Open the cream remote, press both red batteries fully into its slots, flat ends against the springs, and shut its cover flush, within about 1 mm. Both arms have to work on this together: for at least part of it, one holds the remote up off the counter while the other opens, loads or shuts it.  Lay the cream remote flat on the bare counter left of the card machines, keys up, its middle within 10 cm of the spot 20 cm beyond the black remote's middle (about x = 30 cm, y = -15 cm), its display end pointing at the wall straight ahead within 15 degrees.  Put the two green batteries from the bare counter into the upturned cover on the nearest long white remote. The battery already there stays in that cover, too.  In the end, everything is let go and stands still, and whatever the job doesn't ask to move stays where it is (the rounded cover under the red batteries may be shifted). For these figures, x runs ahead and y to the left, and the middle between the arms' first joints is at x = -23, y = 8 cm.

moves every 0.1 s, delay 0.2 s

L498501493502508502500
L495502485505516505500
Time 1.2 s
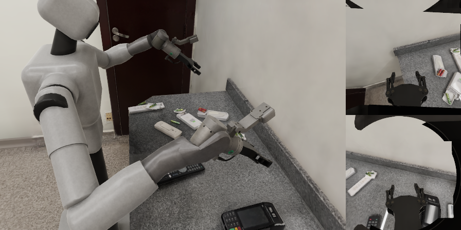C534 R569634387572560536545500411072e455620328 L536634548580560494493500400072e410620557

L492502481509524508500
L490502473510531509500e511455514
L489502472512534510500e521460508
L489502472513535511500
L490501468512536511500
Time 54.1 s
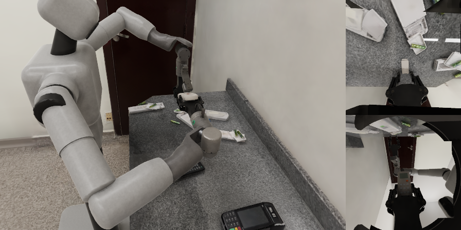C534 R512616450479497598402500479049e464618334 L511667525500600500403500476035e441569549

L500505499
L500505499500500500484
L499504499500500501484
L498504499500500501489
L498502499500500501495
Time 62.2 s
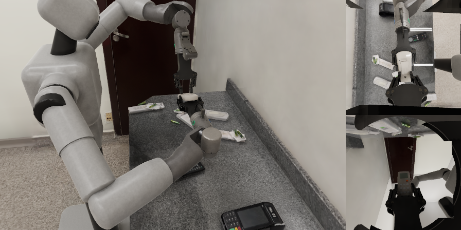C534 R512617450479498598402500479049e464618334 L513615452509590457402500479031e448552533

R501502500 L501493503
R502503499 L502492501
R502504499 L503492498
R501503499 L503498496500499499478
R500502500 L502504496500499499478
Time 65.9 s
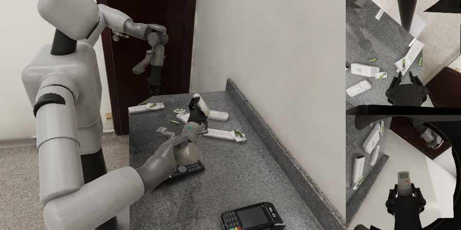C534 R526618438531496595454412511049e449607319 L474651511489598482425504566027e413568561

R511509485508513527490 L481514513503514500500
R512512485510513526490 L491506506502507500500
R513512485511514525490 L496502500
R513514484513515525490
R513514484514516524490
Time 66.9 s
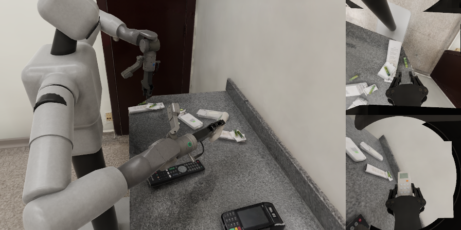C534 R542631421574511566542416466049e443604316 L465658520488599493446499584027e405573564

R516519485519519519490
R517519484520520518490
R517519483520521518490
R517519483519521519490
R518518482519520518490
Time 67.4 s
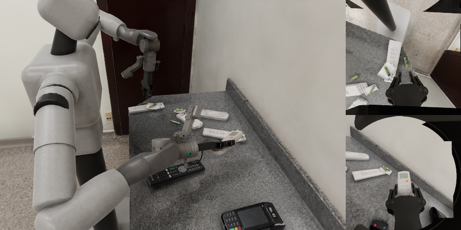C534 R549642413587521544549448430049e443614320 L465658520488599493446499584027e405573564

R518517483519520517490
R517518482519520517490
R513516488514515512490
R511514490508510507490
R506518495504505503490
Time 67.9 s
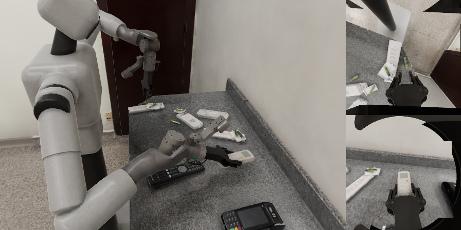C534 R557654404588542523529491405049e444631331 L465658520488599493446499584027e405573564

R504521497
R500520499
R499515499
R501505499500500500522
R500502500500500500522
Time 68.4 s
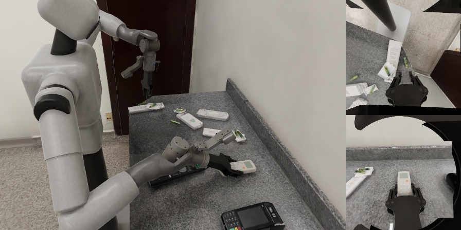C534 R559664402587546518520500402049e443636335 L465658520488599493446499584027e405573564

R500499500500500499518
R500499500500500499505
hold
hold
hold
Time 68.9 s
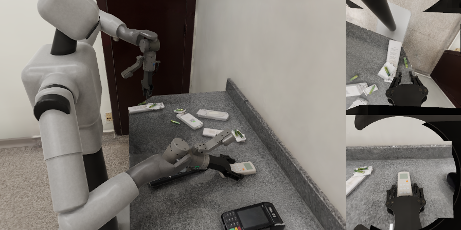C534 R560665402587546518520500402069e443635335 L465658520488599493446499584027e405573564

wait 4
R498488499
R496475499
R497459492499499501500
R496451486499497502500
R500451475498494504500
R501459467498492506500
R504469468498494504500
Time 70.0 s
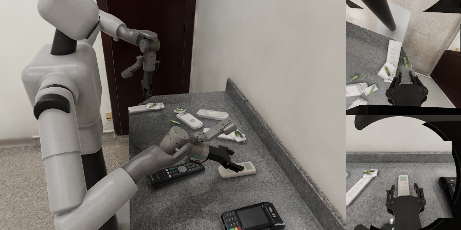C534 R556651399583551522525501403070e443630330 L465658520488599493446499584027e405573564

R504479475497496503500
R502492487498498503500
R503494494
R501497499
R501498499
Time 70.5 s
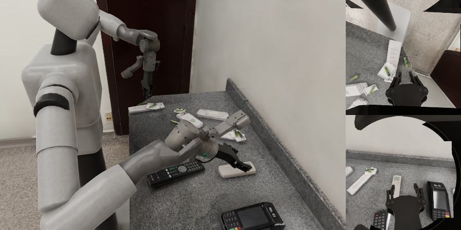C534 R557641389577558528534500406070e444618322 L465658520488599493446499584027e405573564

R501498498
R501497498
R501498499
hold
hold
hold
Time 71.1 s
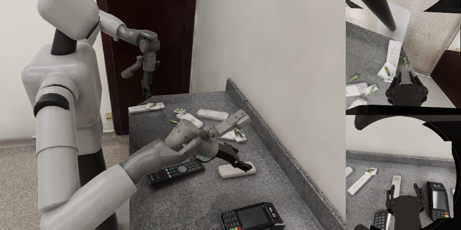C534 R557640389577557528534500406070e444618322 L465658520488599493446499584027e404573564

hold
L490506496500499500495
L481513493500498500495
L482515493
L489515495
L495516498
L497516499e500513502
L498511500500500501489e499513502
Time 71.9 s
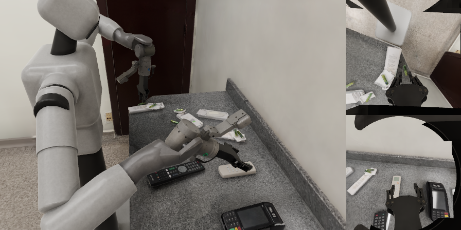C534 R557640389577557528534500406070e444618322 L460663518489599493444500583023e401576565

L499507500499499500489
L500503501500499500486
L500501501500499500492
hold
hold
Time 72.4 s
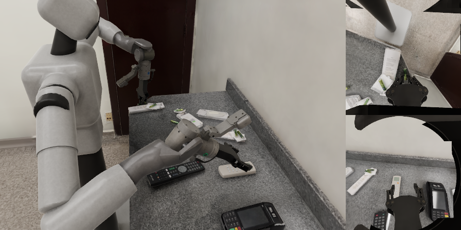C534 R557640389577557528534500406070e444618322 L459668517488599493444500583010e401580565

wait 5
L506491501
L511482502
L519473498500499499490
L523469493500498498490
L522477483500495498491
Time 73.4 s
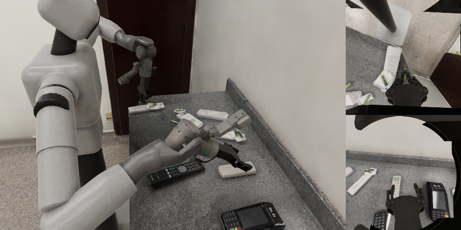C534 R557640389577557528534500406070e444618322 L461664517488599492443500582010e403578565

L518486473499492498491
L511492475499493499491
L507495481500496499491
L503498490
L500500496
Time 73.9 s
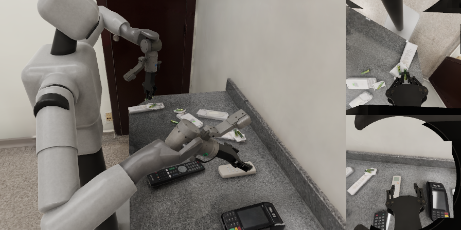C534 R557640389577557528534500406070e444618322 L469655509491599489435502576010e412570562

hold
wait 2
L500507498
L501513497
L500516498
L500516499
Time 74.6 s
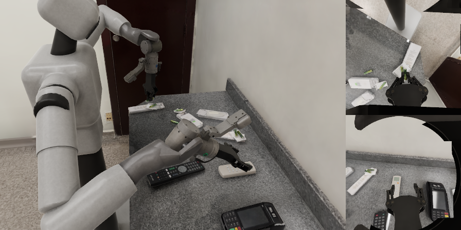C534 R557640389577557528534500406070e444618322 L470656506492599489434503575010e414569561

L499510500500499501514
L499504500500499501505
hold
hold
hold
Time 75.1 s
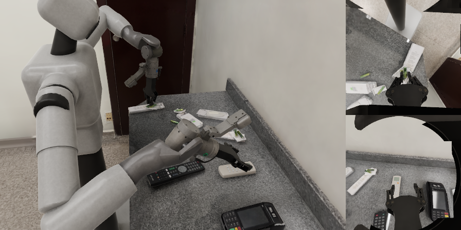C534 R557640389577557528534500406070e444618322 L470661505492599489434503575016e416569561

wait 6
L500488500
L501477499500501500500
L514479490501513497500
L524487481501523495500
L529496476501529495513
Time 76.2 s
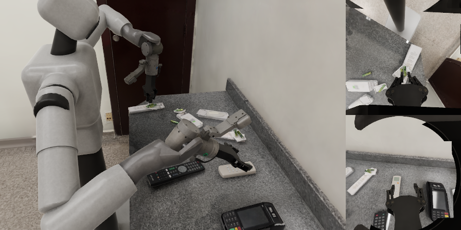C534 R557640389577557528534500406070e444618322 L470658505490599489434502575015e416568561

L530500474501532495513
L530502472502532495509e540483472
L530502471502532495500e537485470
L530502474502532495500
L530502473501532495500
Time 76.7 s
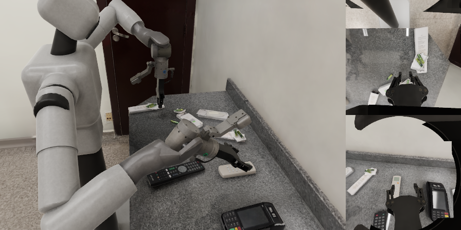C534 R557640389577557528534500406070e444618322 L483655493495600494478505598027e434561551

L528502473501530496500
L525501474501527496500
L519501480501520497500
L513500485500514498500
L507500492500507499500
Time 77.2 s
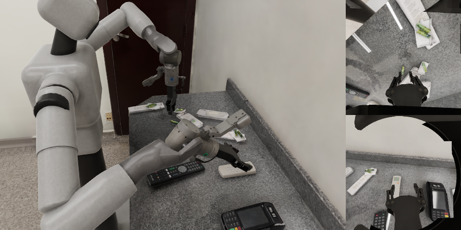C534 R557640389577557528534500406070e444618322 L499656480502600499536500593027e449563539

L502499497
hold
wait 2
L502509499500500500493
L504520498500500500493
L502523498500500500495
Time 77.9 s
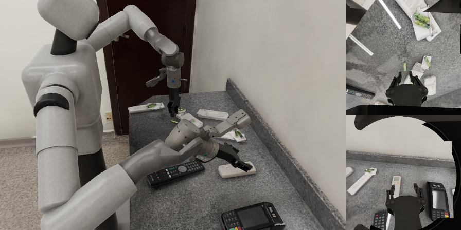C534 R557640389577557528534500406070e444618322 L501657477503600499544500590027e452565537

L500519499
L500515499
L500514499
L500510499499500500491e502499497
L500507499499500500491e502495496
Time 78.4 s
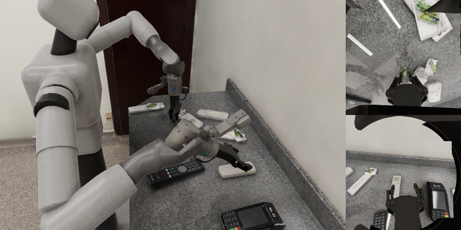C534 R557640389577557528534500406070e444618322 L502666477503600499544499590021e455571537

L501502503501500500488
L501500502501500500492
hold
hold
hold
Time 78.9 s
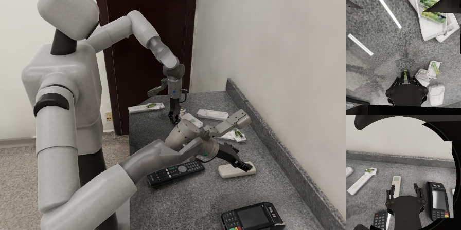C534 R557640389577557528534500406070e444618322 L502669477502600498544500590010e455571536

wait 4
L500488500
L500475500
L497468505500494499491
L493467510500487499491
L485480522501476499491
L479492529501467499491
L473499533500464500491
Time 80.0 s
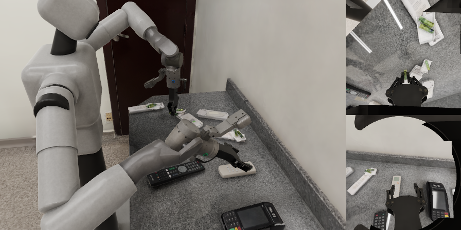C534 R557640389577557528534500406070e444618322 L499657479502600499531501595009e450561538

L473499532500464499491
L472499532500464500491
L472499531500465500491
L476499527500469500491
L478500522499473500491
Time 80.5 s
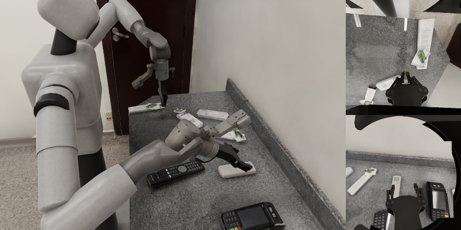C534 R557640389577557528534500406070e444618322 L487655495503600501466500594010e435557548

L484500516499480500491e478512516
L488500511500486500491e484512512
L495500503499493500491
L498500499
hold
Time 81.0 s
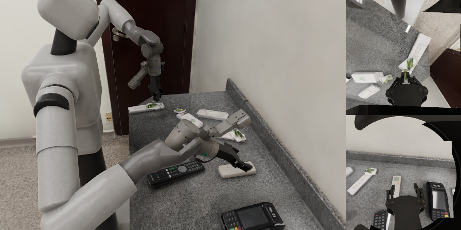C534 R557640389577557528534500406070e444618322 L479655504502600502434500575010e423560556

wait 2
L499507499
L499513500
L499517501
L498517500
L499510500501501500514
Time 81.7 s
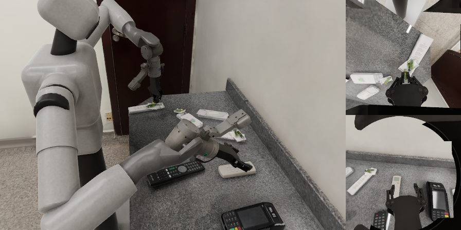C534 R557640389577557528534500406070e444618322 L479657504503600501433501574010e423561556

L499504501501501500505e501506502
Le500505502
hold
hold
hold
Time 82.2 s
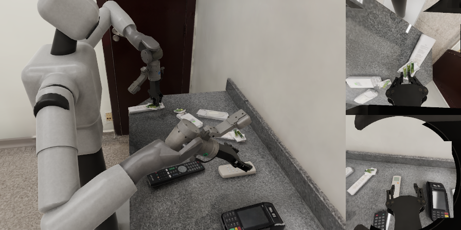C534 R557640389577557528534500406070e444618322 L478662504502600502434500575015e425563556

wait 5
L502485500
L504470500
L523458500504500494500
L538455501507500490500
L534464500506500492540
L525475500504500494540
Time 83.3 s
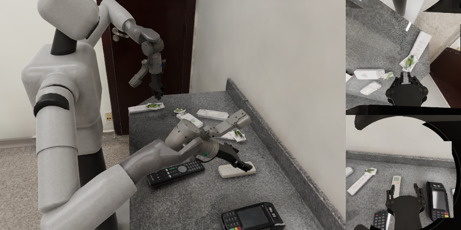C534 R557640389577557528534500406070e444618322 L483650504506600505434500575014e424560555

L513488500503499497534e503483489
L505495500501499499515e501487492
L501498503501500500505
L501499502
hold
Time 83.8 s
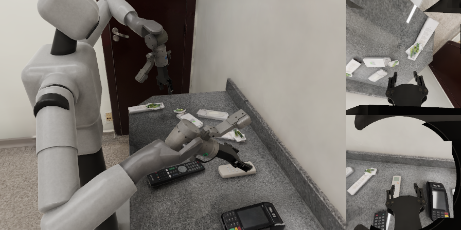C534 R557640389577557528534500406070e444618322 L491642504513599511434500575058e427553550

hold
hold
hold
hold
hold
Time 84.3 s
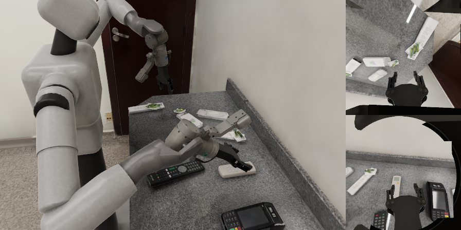C534 R557640389577557528534500406070e444618322 L491642504513599511434500575059e427552550

hold
hold
hold
hold
hold
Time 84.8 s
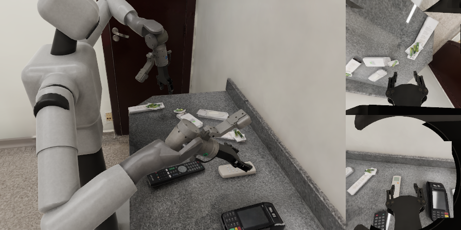C534 R557640389577557528534500406070e444618322 L492642504513599511434500575059e427552550

hold
hold
hold
hold
hold
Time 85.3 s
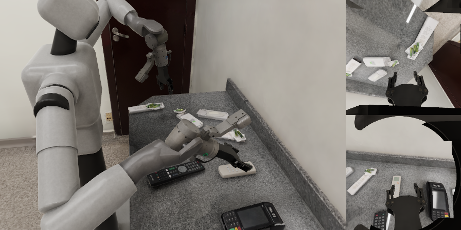C534 R557640389577557528534500406070e444618322 L492642504513599511434500575059e427552550

done
